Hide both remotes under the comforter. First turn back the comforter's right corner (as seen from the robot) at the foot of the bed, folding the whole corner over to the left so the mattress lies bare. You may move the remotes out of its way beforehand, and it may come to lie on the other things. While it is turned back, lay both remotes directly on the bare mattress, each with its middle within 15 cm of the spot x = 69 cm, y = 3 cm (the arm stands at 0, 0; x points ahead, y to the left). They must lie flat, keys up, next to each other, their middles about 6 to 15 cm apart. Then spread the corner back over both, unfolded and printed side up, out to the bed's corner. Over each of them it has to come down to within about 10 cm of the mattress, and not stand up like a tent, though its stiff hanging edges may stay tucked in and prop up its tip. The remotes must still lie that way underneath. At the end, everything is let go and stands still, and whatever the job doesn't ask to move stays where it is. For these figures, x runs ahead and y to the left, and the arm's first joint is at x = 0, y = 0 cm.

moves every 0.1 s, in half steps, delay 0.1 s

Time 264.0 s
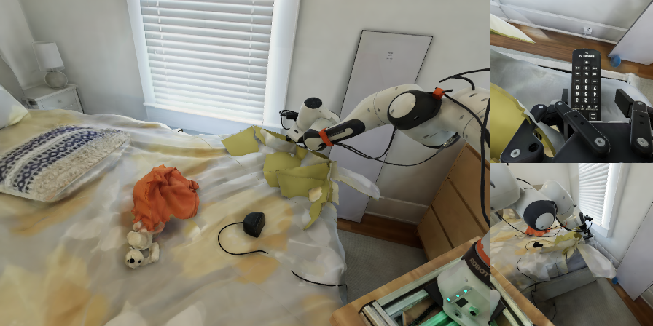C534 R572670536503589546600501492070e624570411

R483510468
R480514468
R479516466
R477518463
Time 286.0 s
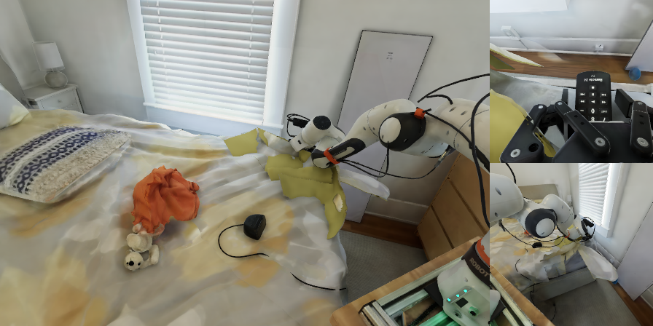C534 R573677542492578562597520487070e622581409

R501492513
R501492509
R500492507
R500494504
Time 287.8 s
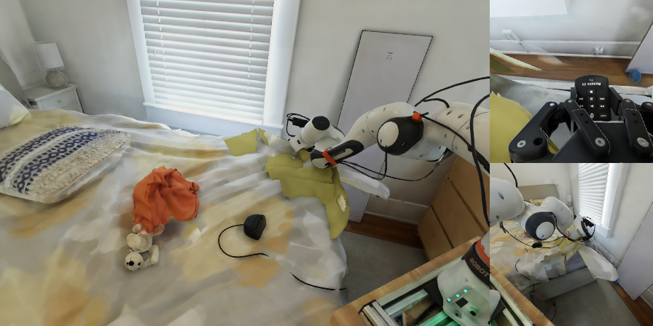C534 R573677543493577564597520486049e622584408

R505496504500500500460
R505496504500500500460
R505496504
R505496504
R505496504
R505496504
R504496502
R504496502
R504496502
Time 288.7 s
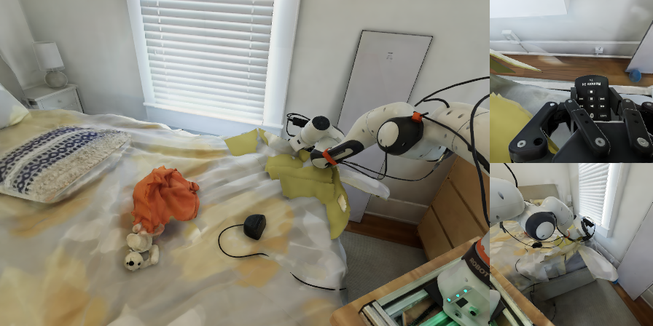C534 R573677543493577564597520486049e622584408

R504496502
R503496501
R501496502
hold
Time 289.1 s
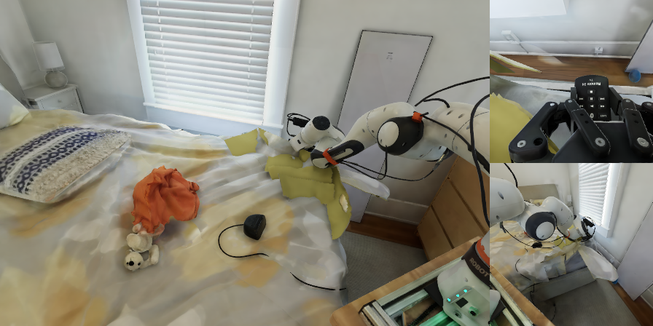C534 R573677543493577564597520486049e622584408

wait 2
R498496489500498507490
R497496480500498514490
R496496474500498519490
R499498475498500515490
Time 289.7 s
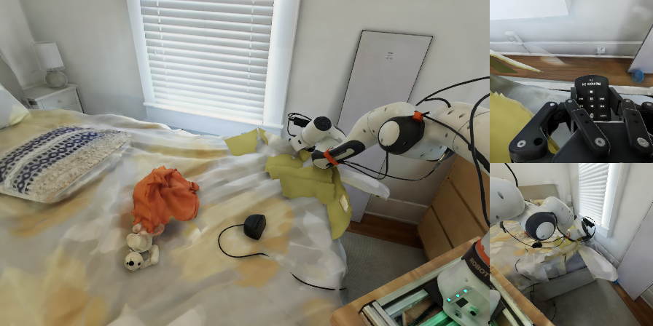C534 R573677543491576564596523486049e623583408

R496496472498498515490
R495496470499496517490
R496496467500496519490
R497496464501494521490
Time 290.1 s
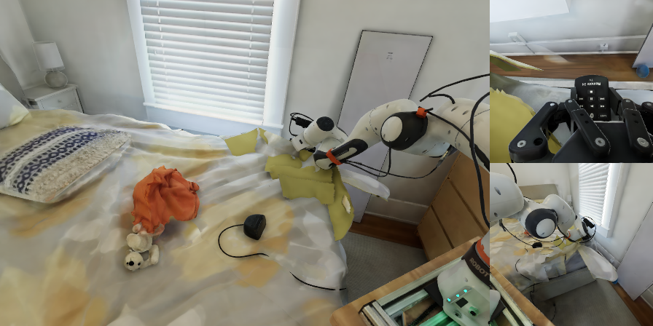C534 R573677541488576563595528484049e624580409

R497496464501494521490
R496498467502492518490
R494502468501492513490
R494508468498494508490
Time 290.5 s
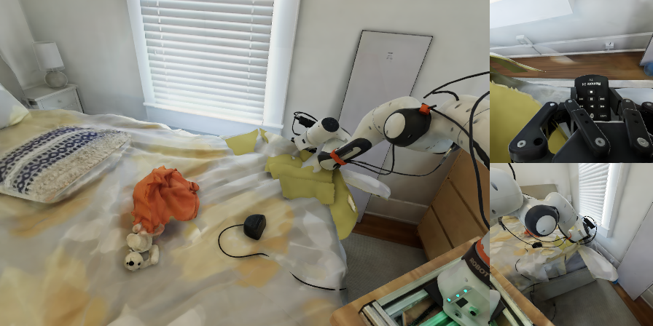C534 R573675540483575564593535485049e626578410

R492508472498496504490
R490508473
R490508476
R491508478
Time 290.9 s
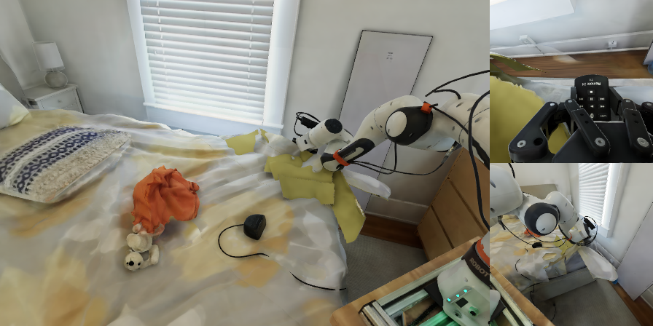C534 R574675539480574564592537486049e627577411

R490510480
R489510483
R488510484
R489512486
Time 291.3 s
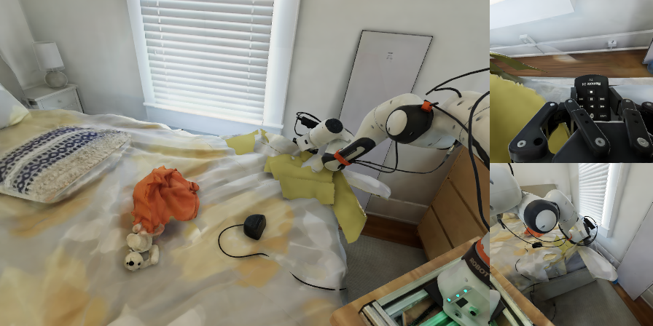C534 R574675539480574564592537486049e627575411

R489512486
R489512486
R489512486
R489512486
R489512486
R489510486
R489510486
R489512486
R487510480498496504490
R487510475495496508490
R486510471496496509490
R485510465496494512490
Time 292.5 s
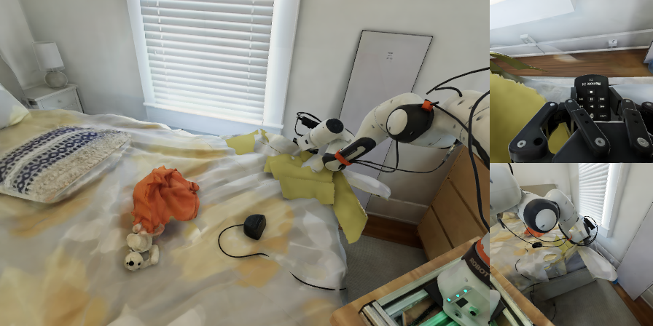C534 R574675538479574564591538486049e628575411

R483512461495494515490
R482514460495494515490
R482514464495494510490
R482516467494496506490
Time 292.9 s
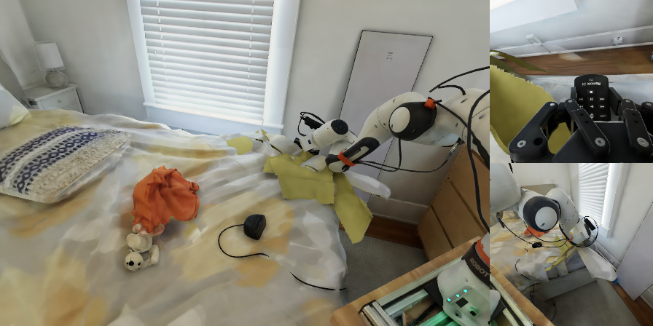C534 R574674536475573564589543486049e629573411

R482516471495496503490
R481516474495496503490
R481516474495496503490
R481516477497496502490
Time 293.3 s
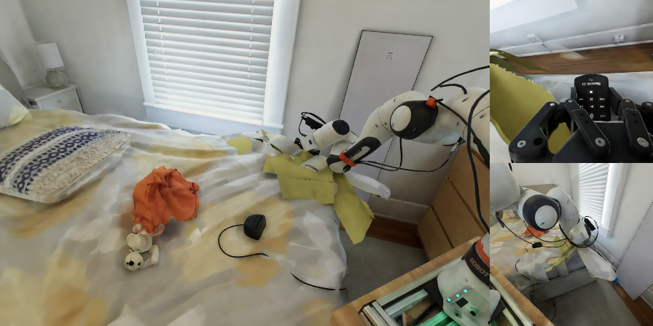C534 R574674535474573563589544486049e630573411

R481516477497496502490
R481516477497496502490
R481516477497496502490
R481516477497496502490
R481516477497496502490
R482516478497494502490
R482516478497494502490
R482516478497494502490
R482516478497494502490
R485516483499496498490
R488516489501496494490
R491516494504496491490
R493516497504496488490
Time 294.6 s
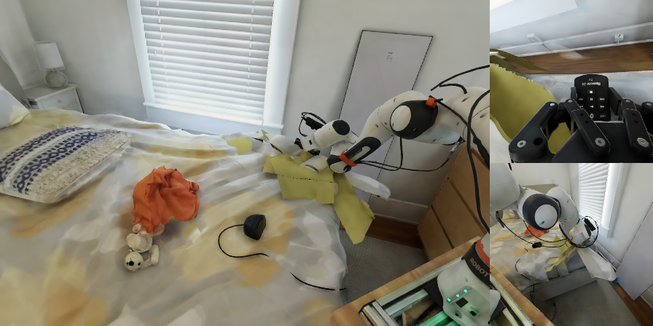C534 R574674535474573563589544485049e629572411

R493514497505496490519
R492516498504496491519
R492518498503496493519
R485516495502496496512
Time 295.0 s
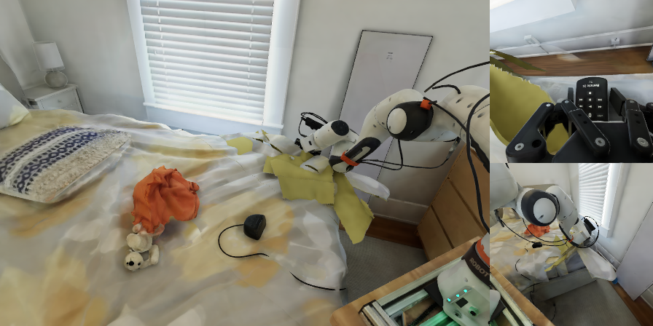C534 R576674535477573565590541486061e627571411

R476512496
R473512495
R475512497
R475510497
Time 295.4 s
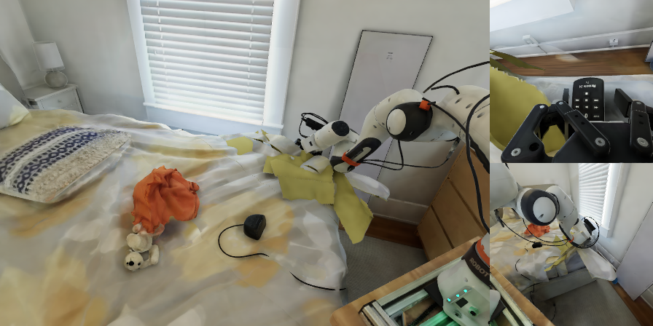C534 R577675535477573565590540486068e627571411

R475510497
R475510497
R475510497
R475510497
R478512507497496492500
R479514515495496484500
R481514522493494481500
R478510518495494484500
R478512518494496487500
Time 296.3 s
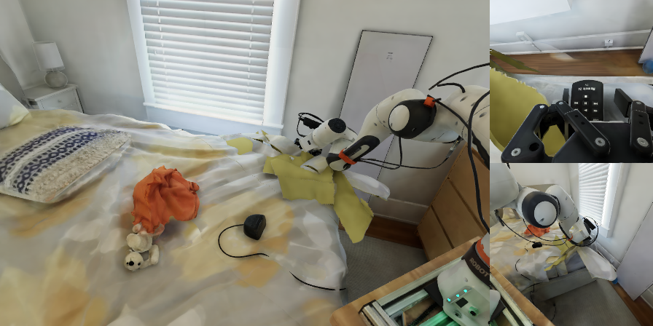C534 R577675537482576563593534487068e628571411

R484516520494498487500
R485518521493498488500
R487520525492498486500
R489520521493500488500
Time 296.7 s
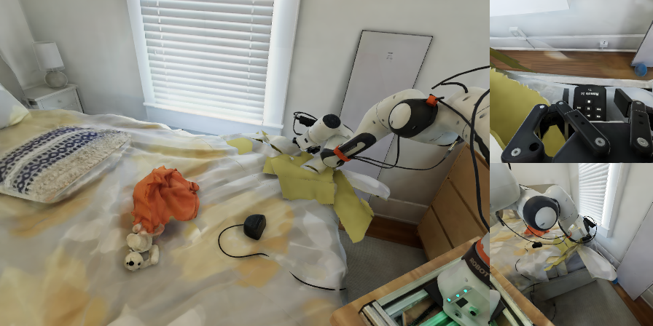C534 R576674539487578561596526488068e628573411

R492520517494500494500
R493520511
R495520508
R497518507
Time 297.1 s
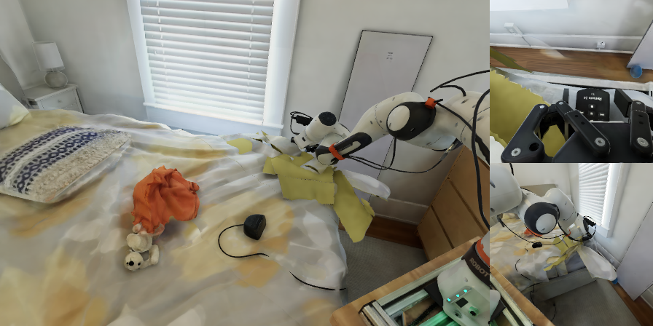C534 R575675540489579560597522489068e626575411

R497516507
R497512507
R495504508
R495498508
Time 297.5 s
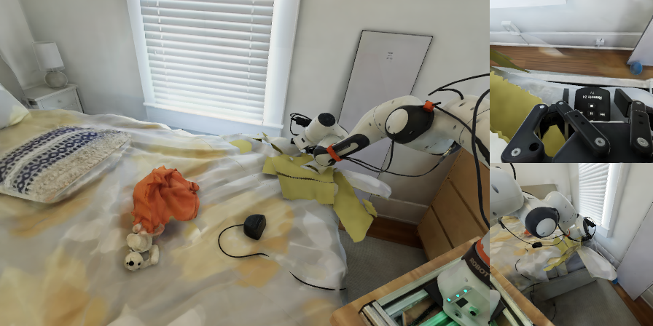C534 R575677540489580559597522487068e626578410

R497498507
R497498507
R499496506
R499496506
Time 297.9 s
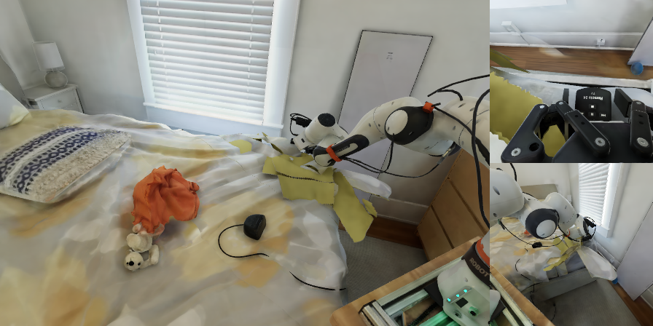C534 R575677541489580559597523487068e626579410

R499496506
R499496506
R498496504
R498496504
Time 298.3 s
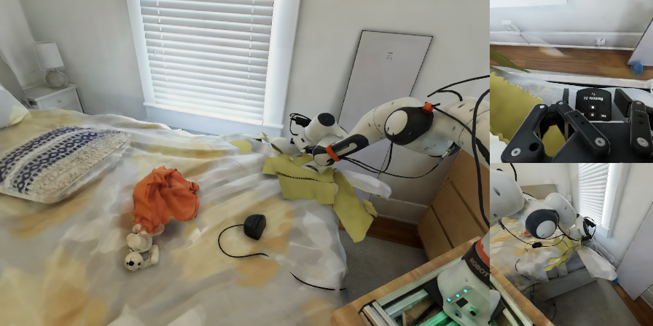C534 R575677541489581558597522487068e626579410

R499498503
hold
hold
hold
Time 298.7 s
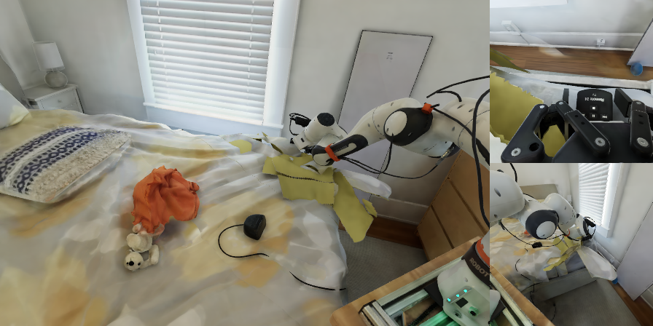C534 R575677541489580558597522487068e625580410

hold
R501498502500500500460
R501498502500500500460
R503498501500500500460
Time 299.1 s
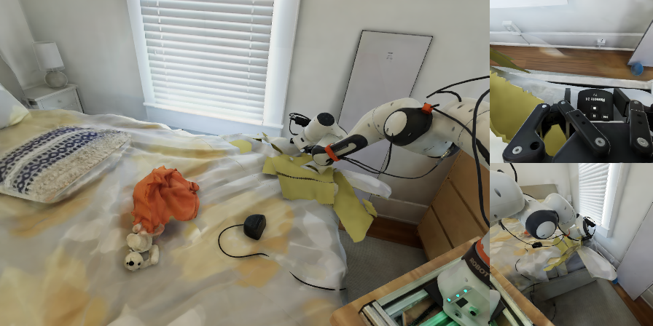C534 R574677541489580559597522488058e625580410

R510502501500502500460
R512506500499502498460
R514510496499502498467
R515510490496502498477
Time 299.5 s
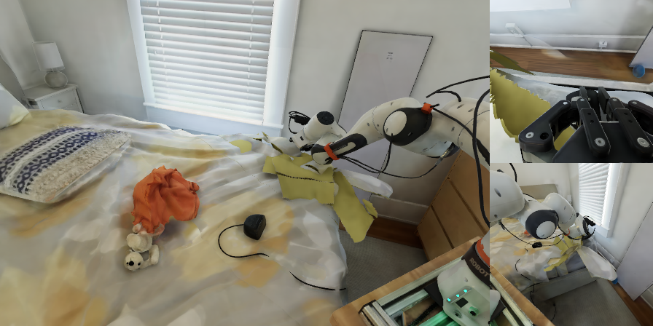C534 R573675542488579560597523488017e625580410

R516510492496502498488
R515512490
R515512490
R515512490
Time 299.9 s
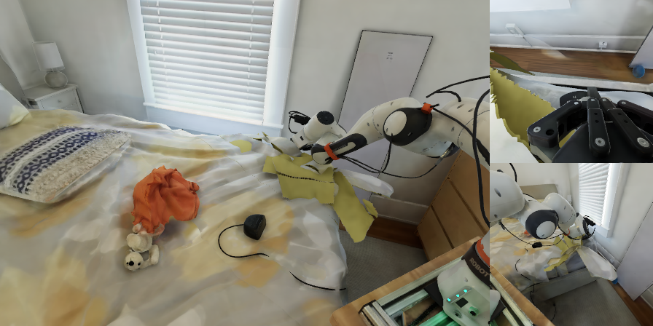C534 R573675542489579560597523488000e625579410

R515512490
R515512490
R515512490
R515510490
R515510490
R515510490
R515510490
R515510490
R515510490
R515510490
R515510490
R515510490
R515510490
R515510490
R515510490
R515510490
R515510490
R515510490
R512510481498502504500
R510510475496502509500
R509510469496502512500
R510510470496500509500
R506510468497500511500
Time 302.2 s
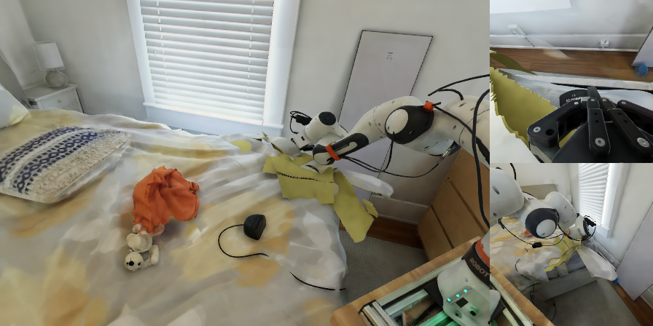C534 R574675541486579560596526488000e626578410

R502508466497500511500
R498508463497500514500
R497508462497498511500
R498508466498498508500
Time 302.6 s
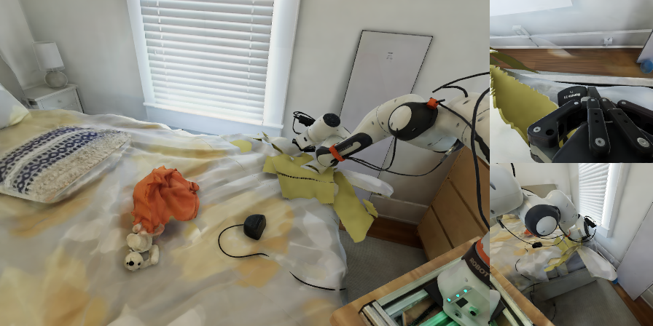C534 R574675539482578559594531487000e628576411

R499506472499498506500
R497506476
R496506479
R497506480
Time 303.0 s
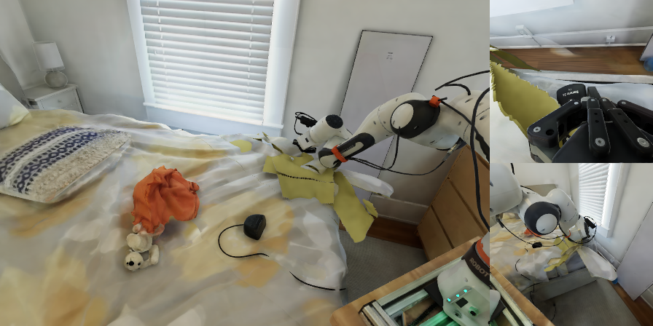C534 R574675538480578559594533487000e629574411

R497506480
R496506482
R496506482
R496506482
R496506482
R496506482
R496506482
R496506482
R496506482
R495506477499498506500
R494506471496498509500
R493506467497498511500
R490504466497498514500
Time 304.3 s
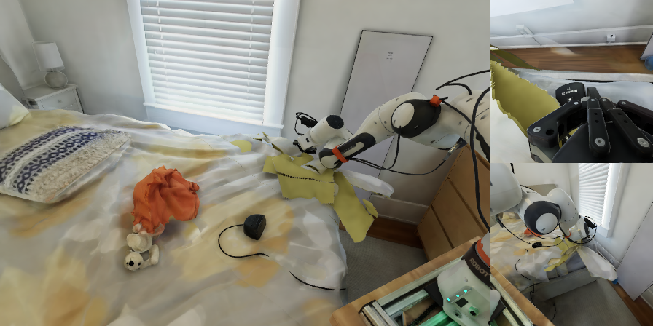C534 R574676536479578559593534487000e630574411

R490488473501496516500
R487486472501496513500
R485486476502496511500
R485484479501496506500
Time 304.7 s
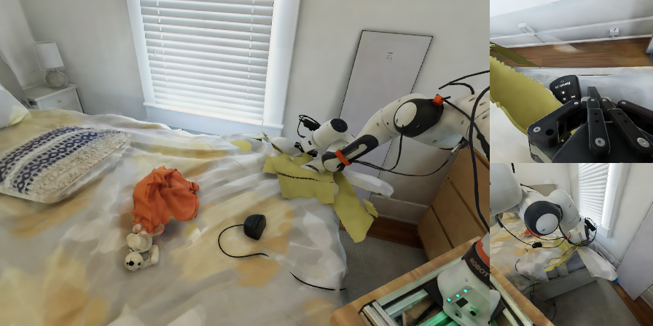C534 R575678534475578558591539486000e632574412

R485484483500494504500
R483484485502494503500
R484484486502494503500
R484484486502494503500
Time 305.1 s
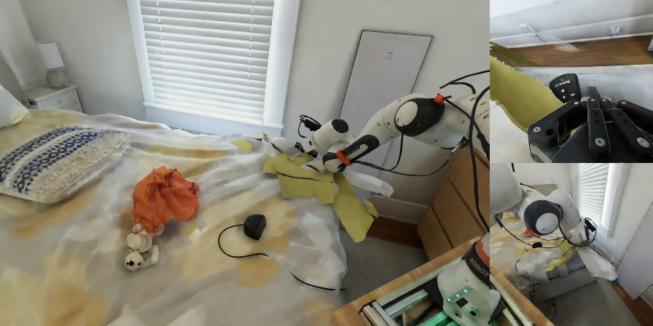C534 R575678533475577558590540485000e633573412

R485484488502494503500
R484486489
R484486489
R485488491
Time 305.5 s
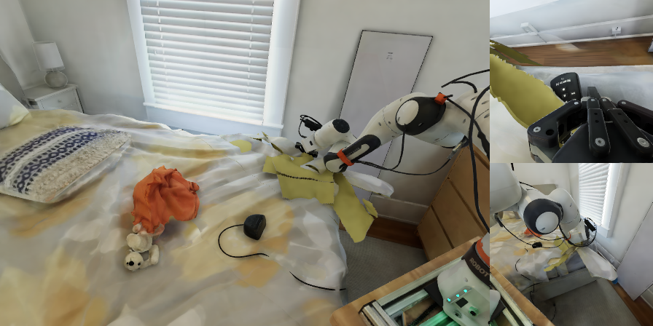C534 R575677533474577558590541487000e633572412

R485490491
R486490492
R484490493
R484490493
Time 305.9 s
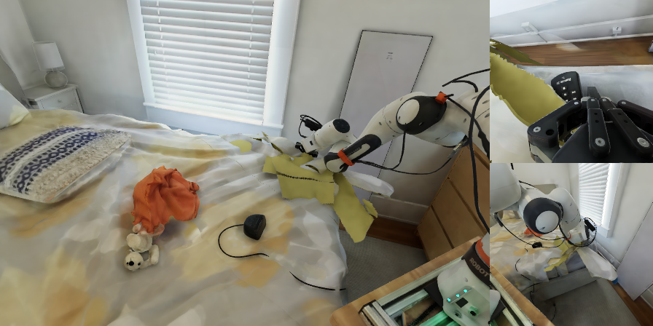C534 R575677533474577558590541487000e634572412

R485492495
R485492495
R485492495
R485490495
R485490495
R485492495
R485490495
R480494491488492503500
R474496485473486503500
R475496487473484503500
R470498486468482506500
R470504486464482506500
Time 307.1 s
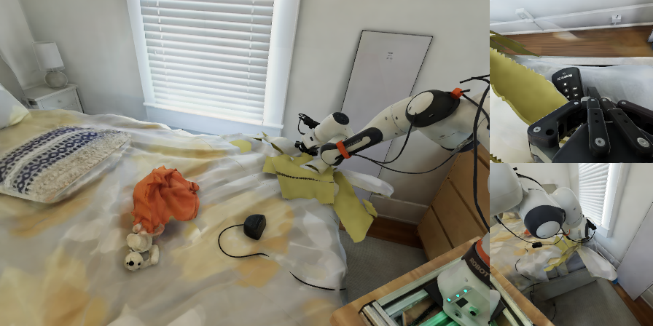C534 R574676531472583548591538486000e639572412

R473508491471486506500
R476510499483490506500
R480512503493496507500
R482514504495498508500
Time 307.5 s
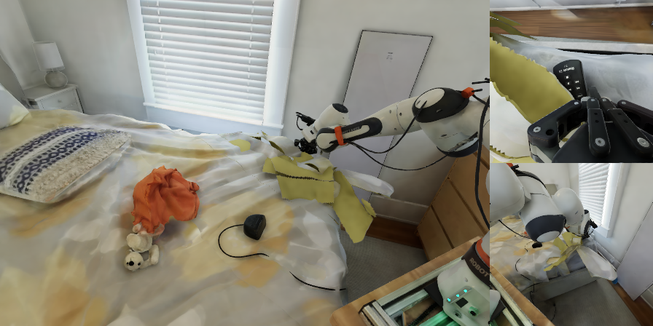C534 R572675529470589535593536488000e641573412

R484514505497500507500
R489514505496500505500
R493512507496502505500
R497508511
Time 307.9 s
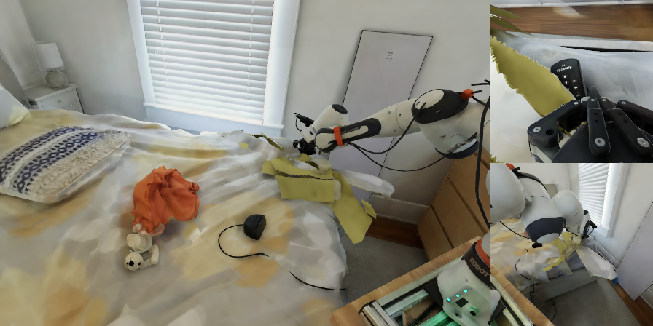C534 R571676528468589534592537489000e640574412

R499508513
R501506513
R501506513
R503504512
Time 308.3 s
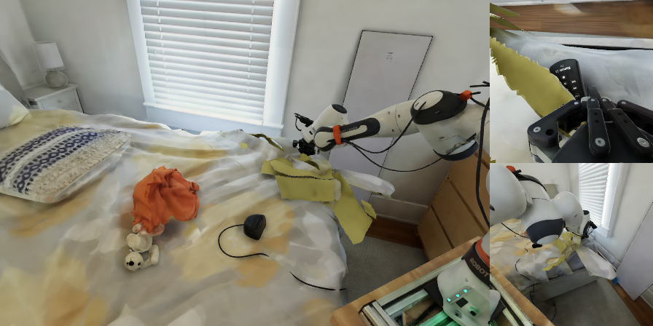C534 R570677528467589532592538488000e640575412

R504502510
R507498507
R508496505
R507494503
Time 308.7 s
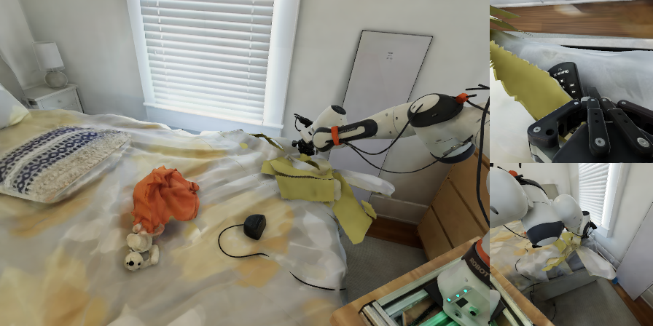C534 R569678529467589533591539488000e638577411

R507494503
R507494503
R507494503
R507494503
R507494503
R507494503
R502494496498498501500
R498494489495496503500
R498494489495498503500
R493496485493496504500
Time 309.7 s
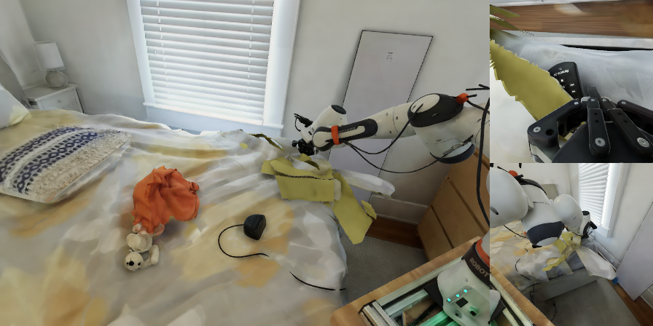C534 R569678529466589532591539488000e638577411

R491500482492496505500
R489500479492496505500
R485502476492496505500e501488502
R481504474490496506500e501488502
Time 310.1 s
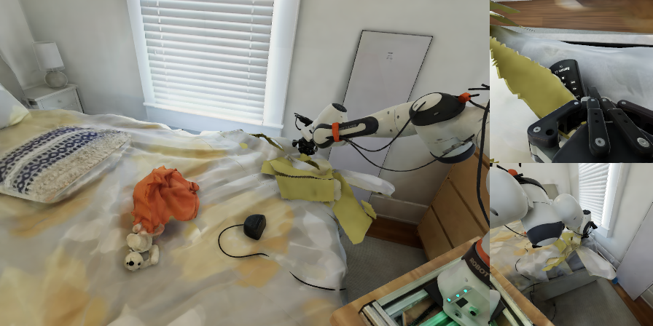C534 R569677528465589529591540488000e639576412

R482504471490494504500
R484504475494494501500
R486504478494496499500
R487504480494496499500
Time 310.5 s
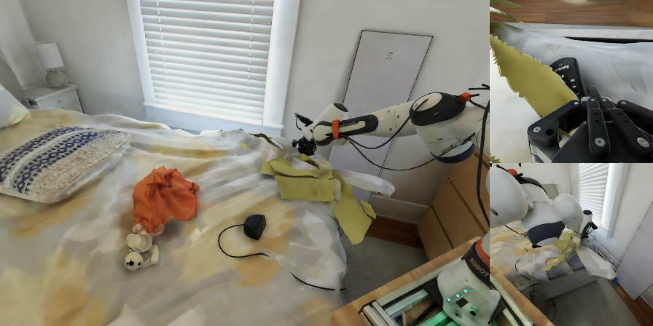C534 R568677527462589526590542488000e639576412

R487504480
R488504481
R488504481
R489504483
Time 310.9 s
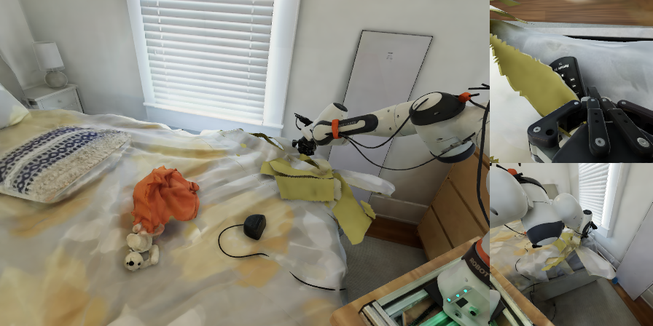C534 R568677526462589525590542488000e639576412

R493504485
R495504489
R500504493
R503504498
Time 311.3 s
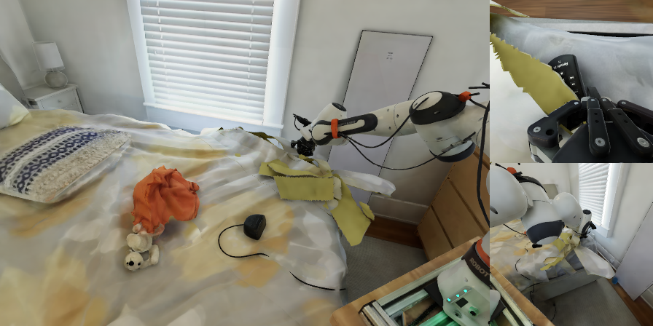C534 R566677525462589523590542488000e638575412

R507502500
R506502501
R506502501
R504500502
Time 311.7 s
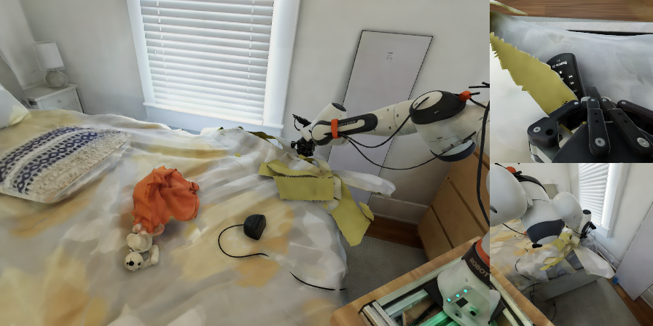C534 R566677524462590523590541488000e639575412

R504500502
R502500503
R502498503
R502498503
R500498504
R522484517503504498500
R543472527506504494500
R562452532508506490500
R574434536511506488500
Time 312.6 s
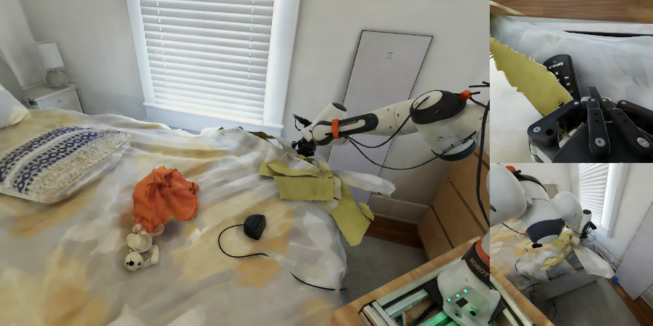C534 R568677525463590523591540488000e639574412

R578404522509506485500
R577380506507504481500
R573364488505502478500
R572356472505502473500
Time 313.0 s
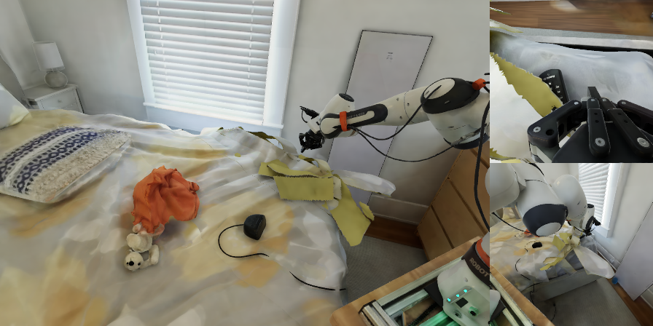C534 R578666529469591528593536487000e645563412

R575364446502502473514
R579374427502504473514
R577398412502504477535
R572416408502504480526
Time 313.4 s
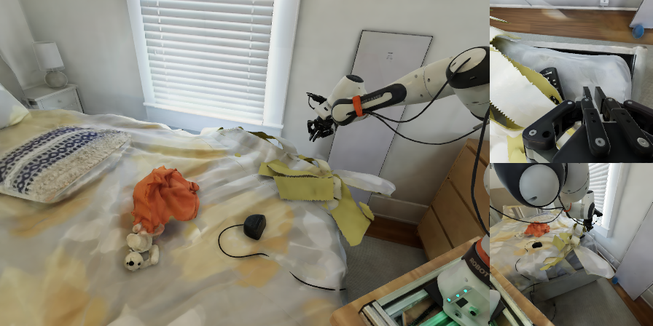C534 R587648524478593530595527486014e651543409

R561430410502504485525
R552436413506504487540
R543436419507504489530
R536438426508502490520e521410440
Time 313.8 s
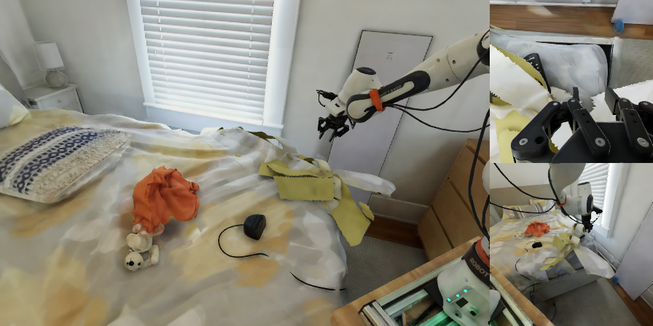C534 R597641511486595528596520482048e657527401

R522444448509500492510e514432451
R515446460509500492525
R506448468508498495524
R500448477510498496524
